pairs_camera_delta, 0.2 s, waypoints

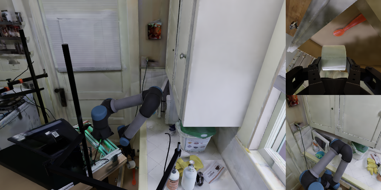R -104 547 1452, 30 88 -36, 75 2 66, 48. Camera 969, 0 -88 -48

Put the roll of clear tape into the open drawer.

position x=+6 y=+20 z=+0 rotation rx=+0.1 ry=-0.4 rz=+0.2 grip=-40
